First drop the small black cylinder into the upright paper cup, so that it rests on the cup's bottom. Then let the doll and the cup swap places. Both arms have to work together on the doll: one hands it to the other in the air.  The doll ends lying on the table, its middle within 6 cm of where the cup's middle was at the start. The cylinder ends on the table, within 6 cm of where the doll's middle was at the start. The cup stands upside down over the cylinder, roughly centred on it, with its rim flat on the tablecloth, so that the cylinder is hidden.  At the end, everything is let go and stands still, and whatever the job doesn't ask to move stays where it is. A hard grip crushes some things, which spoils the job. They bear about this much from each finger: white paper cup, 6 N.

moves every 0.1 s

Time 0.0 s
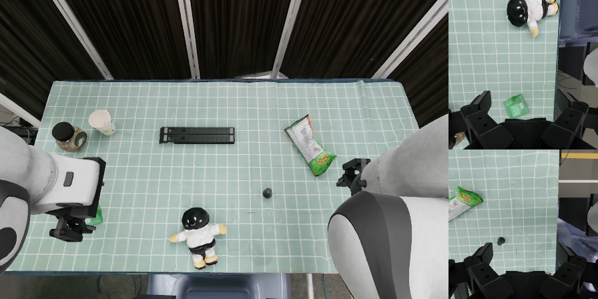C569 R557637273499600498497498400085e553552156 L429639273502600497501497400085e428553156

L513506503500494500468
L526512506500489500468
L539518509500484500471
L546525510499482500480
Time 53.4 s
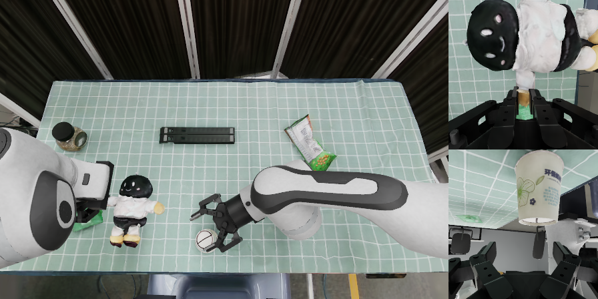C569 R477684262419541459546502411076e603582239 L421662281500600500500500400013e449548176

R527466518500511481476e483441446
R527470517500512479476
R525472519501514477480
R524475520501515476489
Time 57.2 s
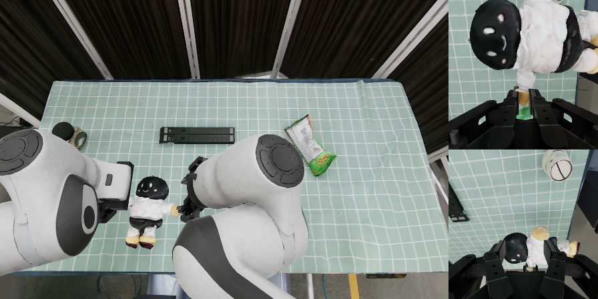C569 R473649281451587505490500400052e572546198 L431662281500600500500500400012e450549174

R498505479501513503500
R495512475501516503500
R495519474502516503500
R494526484502511503500
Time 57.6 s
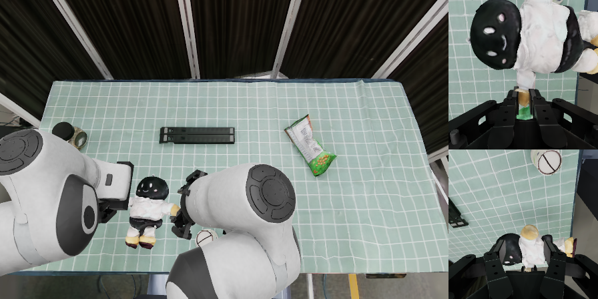C569 R469651275451586510478499402052e571546197 L431662281500600500500500400012e450549174

R492530494502507502500
R490530502502504502500
R489531507502503501500
R494524509503502500500
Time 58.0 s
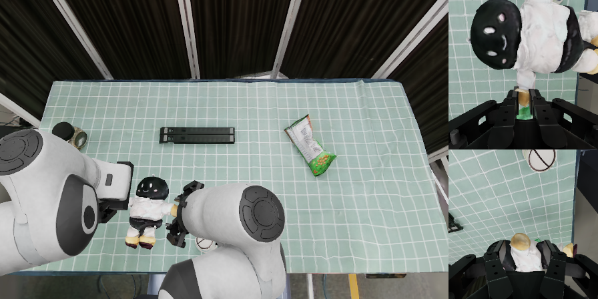C569 R466659273449585511474497404052e568546201 L431662281500600500500500400012e450549174

R498516509503501499500
R501507510503501499460
R502503510503501500460
R503502509503501500460
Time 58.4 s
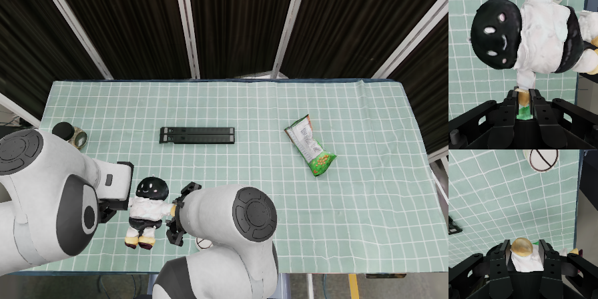C569 R465661274450586512473498404035e565546203 L431662280500600500500500400012e450549174

R503503507503500500461
R501503504502500500469
R501503503502500500475
R501502503502500499476
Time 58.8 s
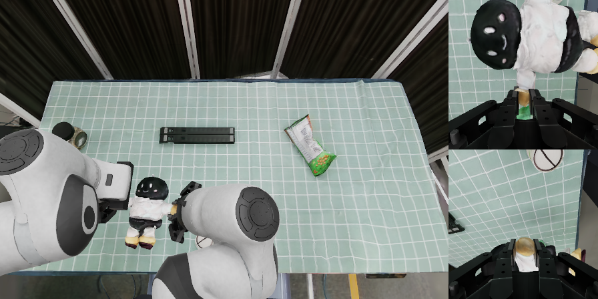C569 R465661275449585513473499404023e564546203 L431662281500600500500500400012e450549174

R501502502501500499476
R501501502501500499477
hold
hold
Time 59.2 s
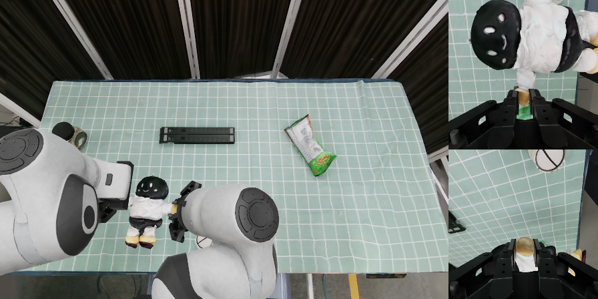C569 R465661275450585514473500404023e564545203 L431662281500600500500500400012e450549174

hold
hold
L500500500500500499540
L500500500500500499540
L500500500500500499539
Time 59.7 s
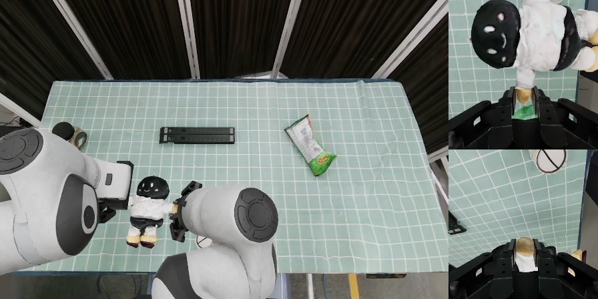C569 R466662275451586514473501404022e563545203 L431662281500600500500500400026e450549174

R499498500 L500500499500500499531
R498497498 L500500499500500499522
R499497498 L500500500500500499513
R500498498
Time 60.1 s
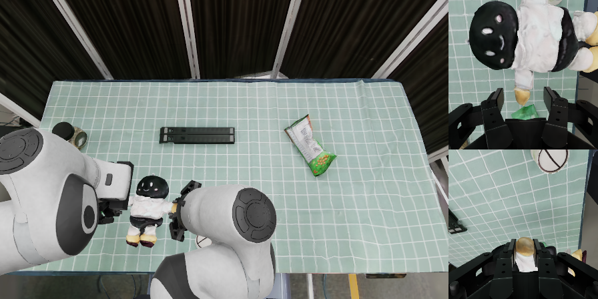C569 R466662276451586515473501404022e562545203 L431662281500600500500500400053e450549174

R500498498
R500498498
R500498497
R500498497
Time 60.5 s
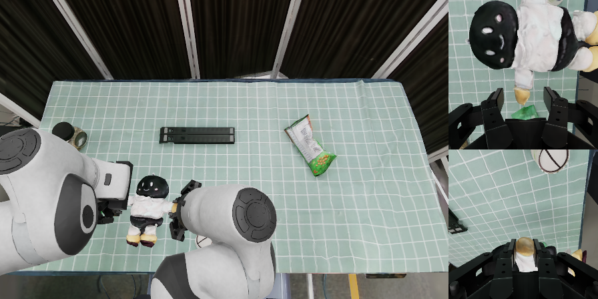C569 R466662276451586515473502404022e562545203 L431662281500600500500500400053e450549174

R500498497
R500498497
R500499497
R501500497 L500489500
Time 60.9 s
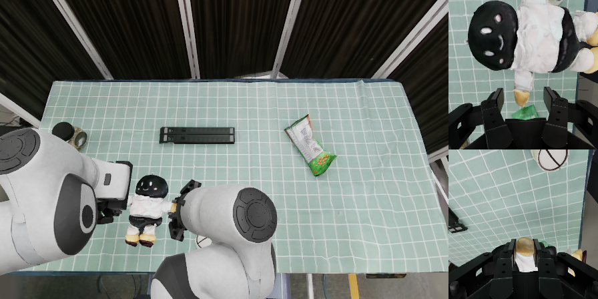C569 R465661276450585515473501404022e563545203 L431661281501600500500500400053e450549174

R501501497 L500480500
R501502497 L500473500
R501502498 L500476500
R501501499 L499478499
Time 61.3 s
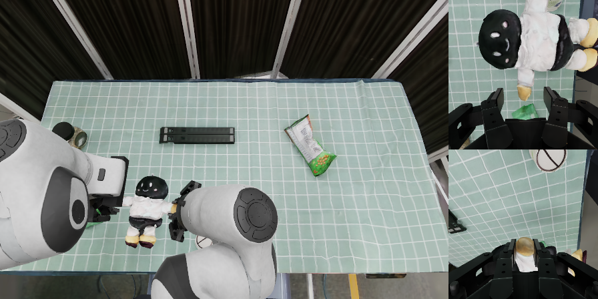C569 R465661275450585514473501404022e563545203 L431656281502600500500500400053e451550171

L498482498
L498484498
L498485499
L498486499
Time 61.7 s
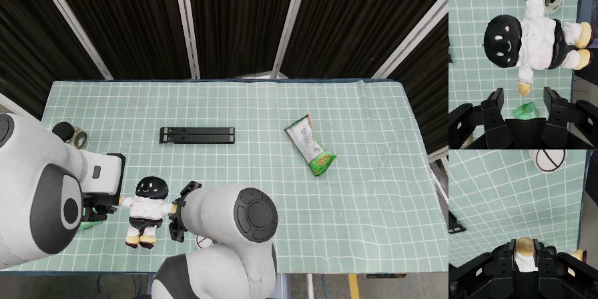C569 R466661275450585514473500404022e563545203 L431652281502600500500500400053e452551169

L497487499
L497488499
L496488498
L496491498500500503500
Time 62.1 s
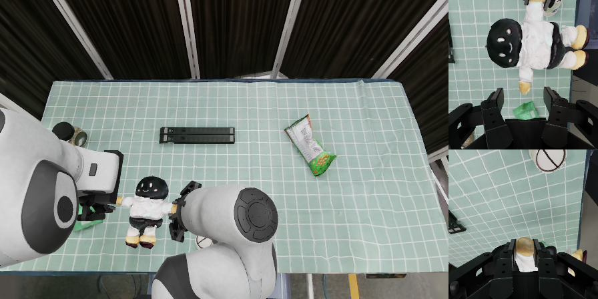C569 R466661275450585514473500404022e563545203 L432648281503600500500500400053e452552168

L495494498500500503500
L495497498500500503500
L495498498499500503500
L495498498499500503500
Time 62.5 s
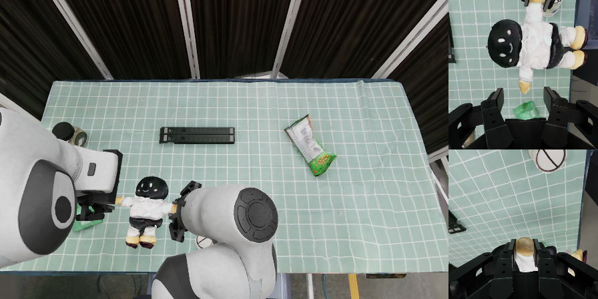C569 R466661275450585514473500404022e563545203 L432648281503600500500500400053e452552167

L495498498499500503500
L496498499
L497499500
hold
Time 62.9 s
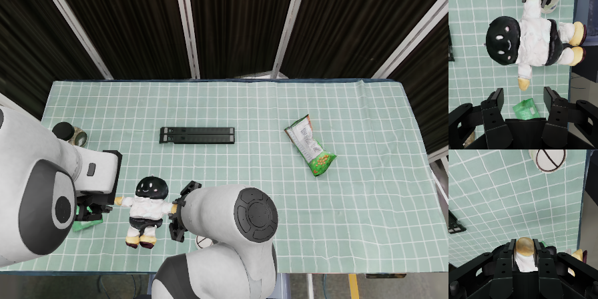C569 R466661275450585514473500404022e563545203 L431647281501600500499500400053e452552167

hold
hold
hold
hold
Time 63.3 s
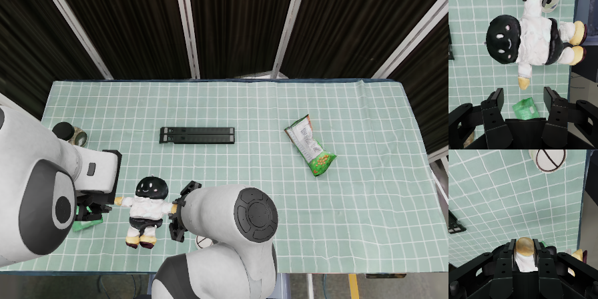C569 R466661275450585514473500404022e563545203 L430647281500600500500500400053e452552167

hold
R493502512 L488496500
R485503524 L476493500
R477503535500498500490 L464489500
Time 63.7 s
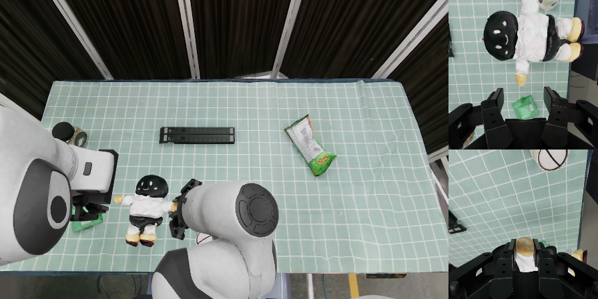C569 R465662276449585514473500404022e563546204 L429647281500600500501500400053e452552167

R470504544 L457487501
R466506549502498498490 L455487501
R464506551503498497490 L455488501
R463506553505498496490 L456489502500503499500
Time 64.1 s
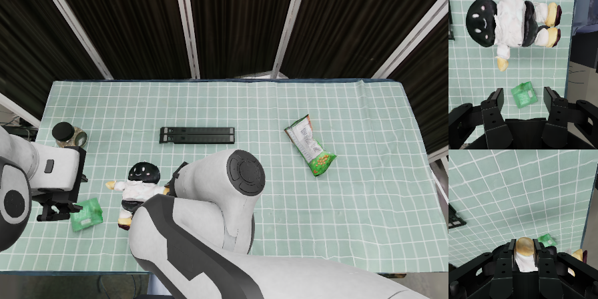C569 R458662287446584509475494403022e549546208 L415642280499600500503500400053e452551169

R462506554506498495490 L457490503500503499500
R462508554506498495490 L470494503499503499500
R463511553505498495490 L482498504499503498500
R465513553504498495490e418534505 L492501504499504498500
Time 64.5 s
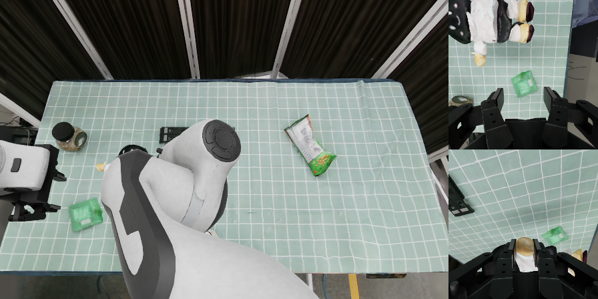C569 R450661300447584509477496403022e527550205 L406639280499600501503501400053e451551170

R465514552504497496490e427536512 L497503504499504498500
R464514551503497497490 L498503503499504499500
R462514550503497498490 L498503503499503499500
R461515550503498498490 L497503503
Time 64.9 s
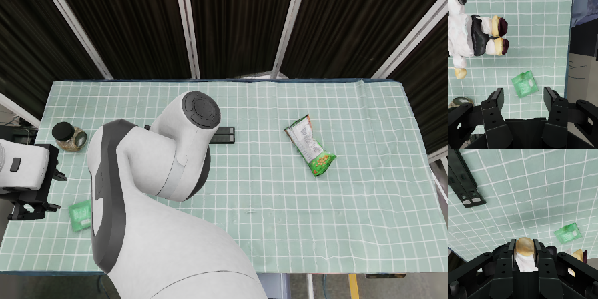C569 R444662312449585509479498402022e513557209 L406639280499600500501500400053e451550171

R459516549503497499490 L498502502
R458516548502497499490 L498501502
R457517548502497499490
R457517548
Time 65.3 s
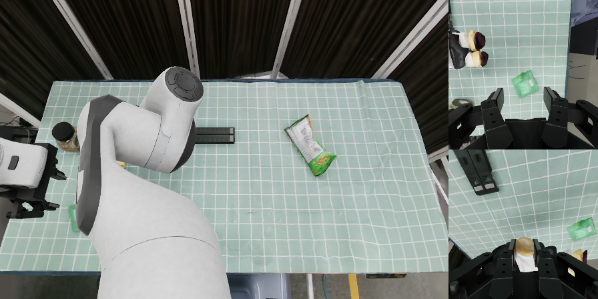C569 R437663325449586509482500402022e504566216 L405640281500600500500500400053e450550173

R456517548e469549537
R455518547500499500490e473551540
R455518546
R456518545499498500490
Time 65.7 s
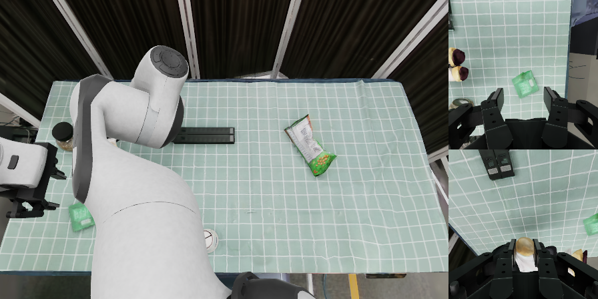C569 R429664337449585509483500402022e499576225 L405640281500600500500500400053e450549173

R457519545500497499490
R456524543500497499490
R456530542500497498490
R460541535500497498490
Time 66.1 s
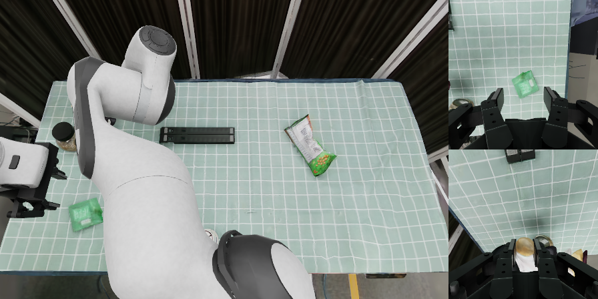C569 R422665348448585508484500401022e497586235 L406640281500600500500500400053e450550173

R463551529
R469560518
R473564510
R477564503
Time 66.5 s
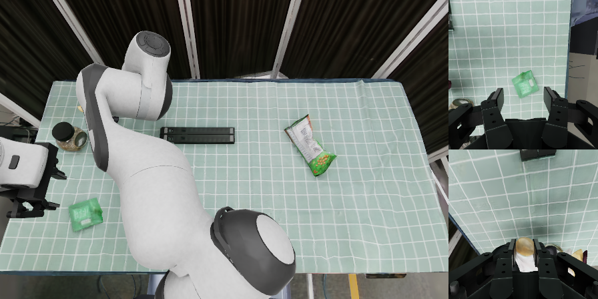C569 R418679356451587507486500401022e496602244 L405640281500600500500500400053e450550173

R479562500
R479559500
R480558500501501504490
R480551500501501504490
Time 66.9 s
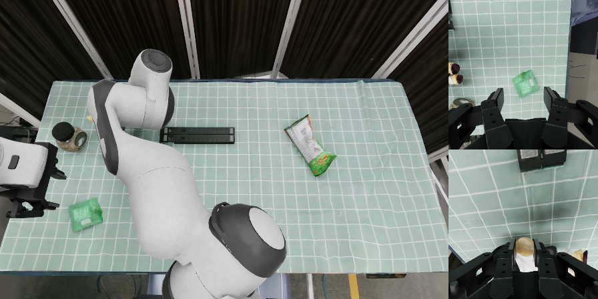C569 R418693356452588506486499401022e496611247 L405639281500600500500500400053e451550173

R481544499501500504490e503536510
R482531499501499504490e503528508 L501501499
R483520499502499504490 L501501499
R485514500502499503490 L501501499
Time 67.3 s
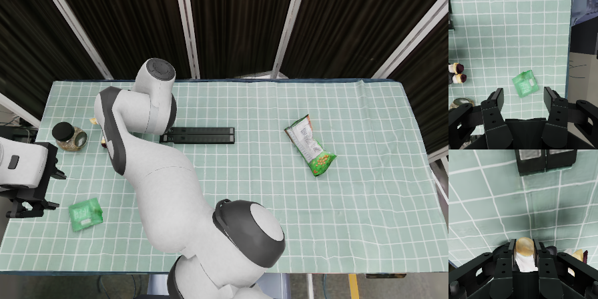C569 R416699357450587506485498401022e497616249 L405639281500600500500500400053e451550173

R486515498 L501501499
R486516497502499501525 L501501499
R486516497502499501525
R488514497502499501524
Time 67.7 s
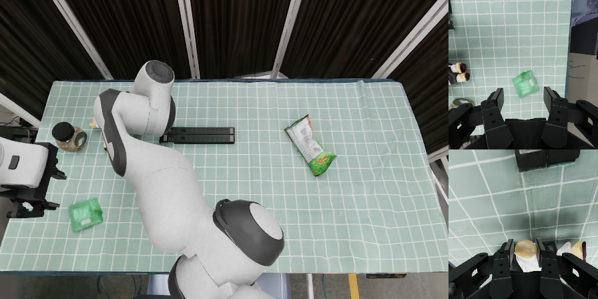C569 R414701356450586506486499401035e497617249 L406640281500600500500500400053e451550173

R492511498501499501516
R496505500501500501507
hold
R500497501
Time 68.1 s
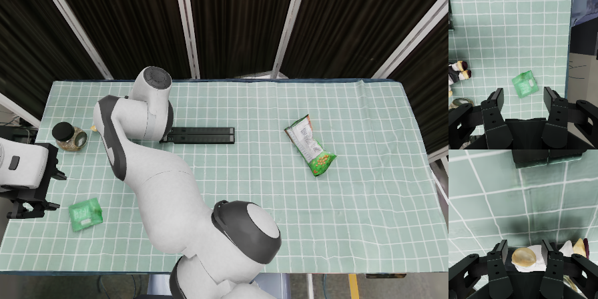C569 R413704356450586507486500401047e496620249 L406640281500600500500500400053e451550172

R501496500
R501497500
R501498499
R501498498
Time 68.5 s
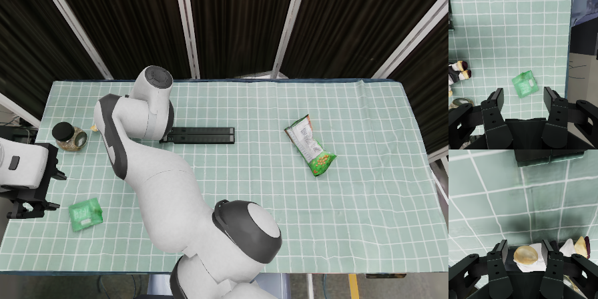C569 R413703356449586508486500401047e496620249 L406640281500600500500500400053e451550172

R501498498
R508486497
R516473496
R519460495
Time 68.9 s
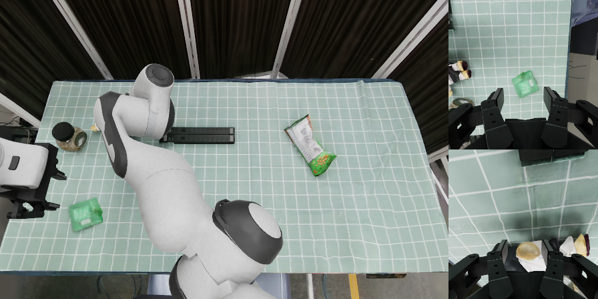C569 R414700357448585508486501401047e497617249 L406640281500600500500500400053e451550172

R520451492
R516451489
R513457485496499498500
R511466484496499497500
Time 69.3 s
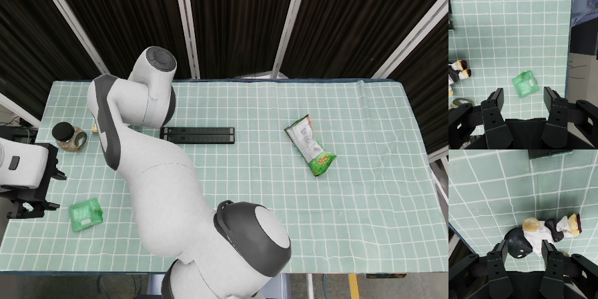C569 R416685359447584510485502401047e497607247 L406640281500600500500500400053e451550172

R510481485496499497500
R510487487497499496500
R510491488497499496500
R510491489497499496500
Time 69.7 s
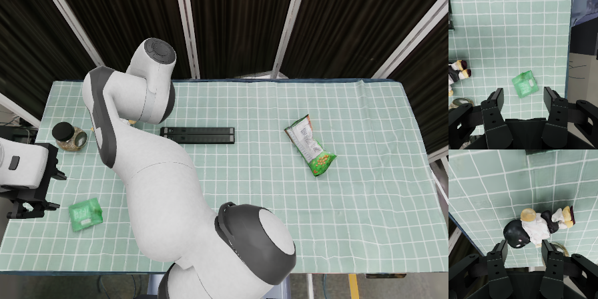C569 R417680358446584509486501401047e497603245 L406640281500600500500500400053e451550172

R510490489497499496500
R509490489497500496500
R509490490497500496500
R509491489497500496500e503483495
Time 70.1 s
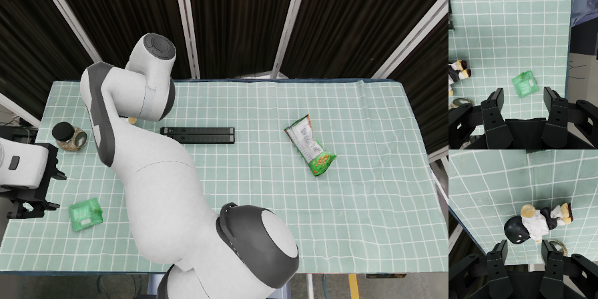C569 R417677358446584509486501401047e497602245 L406640281500600500500500400053e451550172

R509491489497500495500
R508494489497500496500
R506496490497501497500
R506499490496501497500
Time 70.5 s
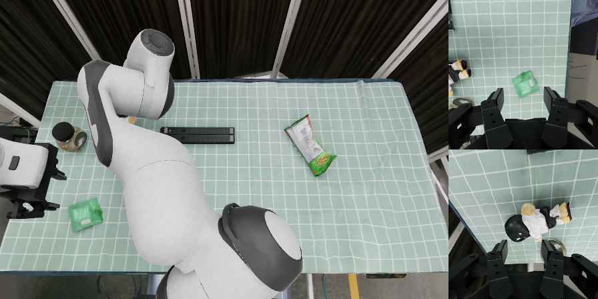C569 R418674357447584509487503401047e498599244 L406640281500600500500500400053e451550172

R506502490496501497500
R506502490496501497500
R506502491496501497500
R505500492497501498500
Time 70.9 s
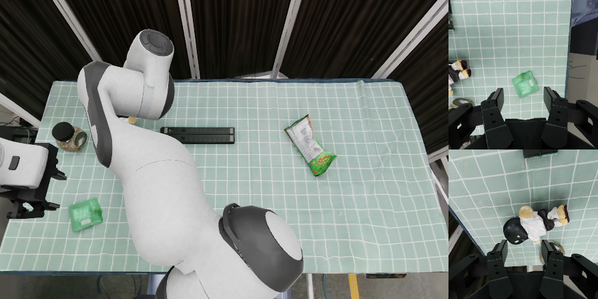C569 R418675356448585508487501401047e498599244 L406640281500600500500500400053e451550172

R503499494
R502498496
R501499498
hold
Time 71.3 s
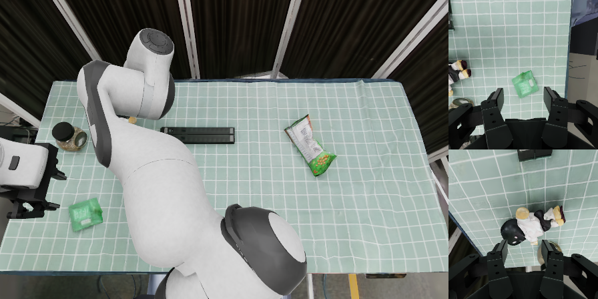C569 R419674355449586507486499401047e498597244 L406640281500600500500500400053e451550172

hold
R499502501
R499501501
R500501502
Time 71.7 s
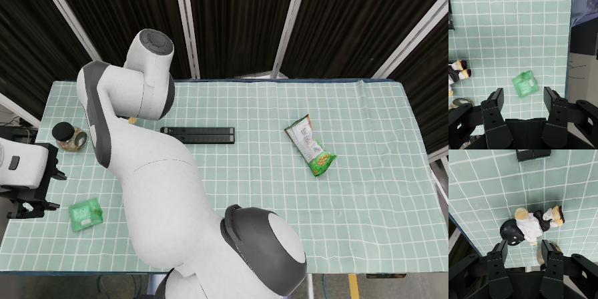C569 R419674354449586506486499401047e498597243 L406640281500600500500500400053e451550172

R500501502
R500501502
R500501502
R500501502
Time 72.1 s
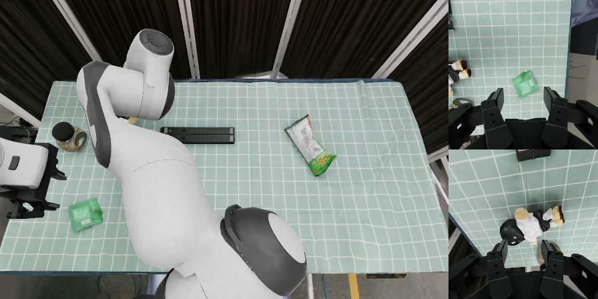C569 R419674354449586506486499401047e498597243 L406640281500600500500500400053e451550172

R500501502
R500501502
R500501502
R500501502
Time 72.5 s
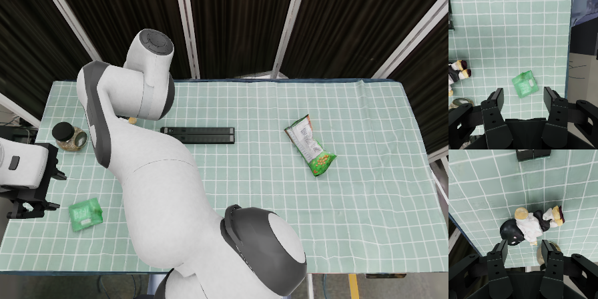C569 R419674354449586506486499401047e498597243 L406640281500600500500500400053e451550172

R500501502
R500501502
R500501502
R500501502
R500501502
done
